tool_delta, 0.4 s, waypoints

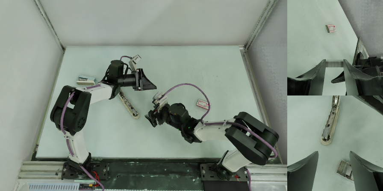R 11 869 435, -72 32 62, 65 2 76, 61. L 18 817 543, 94 24 23, 33 -79 -52, 33. Camera 973, -2 86 52, 100 3 0

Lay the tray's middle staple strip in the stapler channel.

R483473563473498508501 L478450422532504565493
